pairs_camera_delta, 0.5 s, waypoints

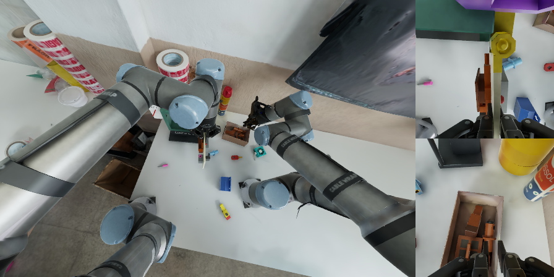R 225 -87 737, -44 19 88, 19 -93 30, 16. L -16 4 567, -7 60 80, 100 3 7, 8. Camera 762, 7 -38 -92

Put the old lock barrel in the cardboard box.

R: position x=+0 y=+0 z=+0 rotation rx=+0.1 ry=+0.0 rz=+0.0 grip=+1 | L: position x=+3 y=-15 z=-37 rotation rx=-0.2 ry=+0.0 rz=+0.0 grip=-8
